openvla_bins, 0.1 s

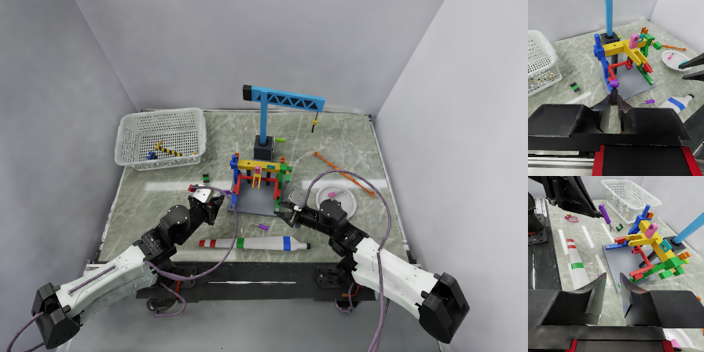R 48 107 855, -87 -30 40, 44 -84 32, 28. L -151 80 860, 52 -60 61, 85 44 -29, 14. Camera 952, 2 -50 -86

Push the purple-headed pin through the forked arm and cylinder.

125 130 133 122 134 124 101 128 128 128 128 128 128 0
